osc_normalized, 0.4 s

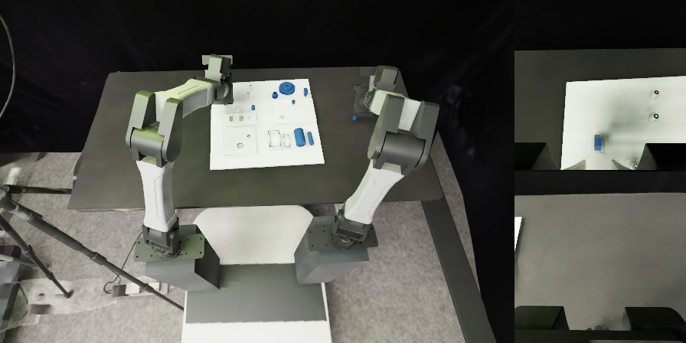R 419 -380 52, 68 -7 -73, -9 -100 1, 13. L 498 88 59, 71 -4 -70, -6 -100 0, 28. Camera -192 2 830, 46 -2 -89, -6 -100 -1

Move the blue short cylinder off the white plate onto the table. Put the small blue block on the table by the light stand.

[-0.001, 0.000, -0.004, 0.000, 0.000, 0.000, 1.00, 0.000, 0.000, 0.000, 0.000, 0.000, 0.000, 0.24]
